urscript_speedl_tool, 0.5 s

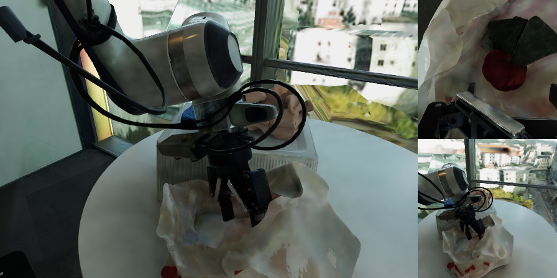R 60 356 351, 21 90 -39, -46 44 77, 84. Camera 466, 0 47 88, 100 0 0

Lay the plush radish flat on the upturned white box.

speedl(in_tool([0.002, -0.004, 0.110, 0.00, 0.00, 0.00]), a=5)
rq_move(1)
